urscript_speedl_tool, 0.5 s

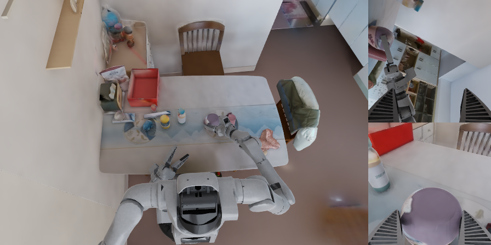R 185 1249 665, -39 63 67, 86 -1 51, 107. L -20 1092 397, 62 -27 73, -49 -87 10, 118. Camera 1322, -1 88 47, 100 1 0

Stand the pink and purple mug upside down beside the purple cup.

speedl(in_tool([0.000, 0.001, 0.000, 0.00, 0.00, 0.00]), a=5) # right
rq_move(0) # right
speedl(in_tool([0.000, 0.000, 0.000, 0.00, 0.00, 0.00]), a=5) # left
rq_move(1) # left
